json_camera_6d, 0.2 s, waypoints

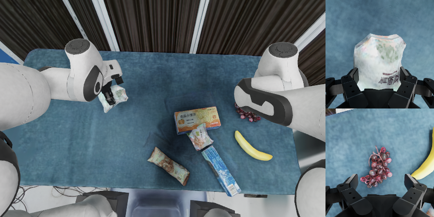R 397 -24 794, 22 42 88, -28 89 -35, 85. L -233 -60 833, 2 36 93, 40 85 -34, 69. Camera 868, -1 -37 -93
{"right": {"position": [0.397, -0.024, 0.794], "rotation": [0.934, 0.171, -0.312, -0.281, 0.893, -0.353], "gripper": 0.085}, "left": {"position": [-0.233, -0.060, 0.833], "rotation": [0.918, -0.378, 0.123, 0.397, 0.853, -0.338], "gripper": 0.069}}

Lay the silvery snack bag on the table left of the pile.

{"right": {"position": [0.397, -0.024, 0.794], "rotation": [0.934, 0.171, -0.313, -0.281, 0.892, -0.353], "gripper": 0.085}, "left": {"position": [-0.252, -0.061, 0.901], "rotation": [0.925, -0.355, 0.138, 0.381, 0.856, -0.350], "gripper": 0.069}}
